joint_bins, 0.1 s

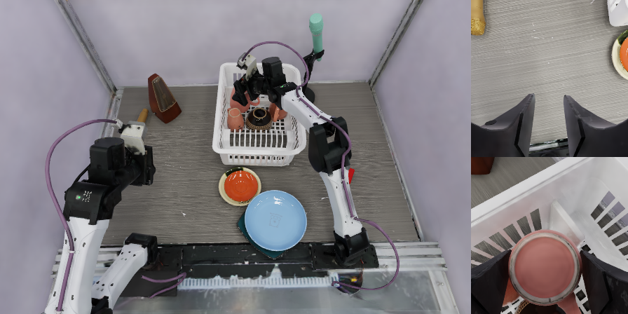R joints 22 139 122 -11 -28 -16, 584 8 143, 55 73 -41, 81 -59 3, 72. L joints -10 43 64 -60 -1 0, 197 272 267, 76 -12 -64, -16 -99 0, 33. Camera -176 16 958, 50 1 -87, -1 -100 -2

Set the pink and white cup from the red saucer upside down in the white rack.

128 128 128 128 128 128 91 128 128 128 128 128 128 93
